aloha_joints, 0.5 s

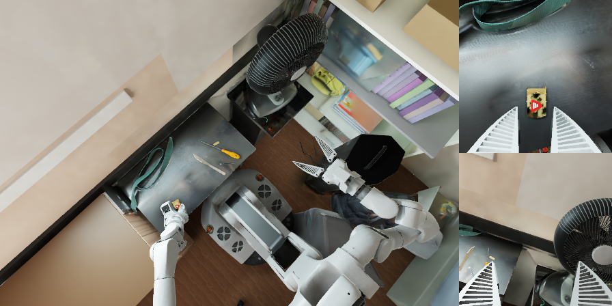R joints -132 -38 111 -167 124 -68 -25, 357 -333 346, 94 0 -33, 10 -95 30, 119. L joints -33 52 131 -97 -133 45 28, 590 238 49, 33 -9 -94, -26 -97 0, 48. Camera 415 35 1300, 15 -15 -98, -70 -71 0
[-0.569, 0.909, 2.281, -1.684, -2.315, 0.794, 0.490, 0.40, -2.297, -0.671, 1.939, -2.918, 2.172, -1.178, -0.440, 0.99]

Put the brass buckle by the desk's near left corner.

[-0.534, 0.878, 2.274, -1.646, -2.295, 0.776, 0.463, 0.41, -2.297, -0.671, 1.939, -2.918, 2.172, -1.178, -0.440, 0.99]
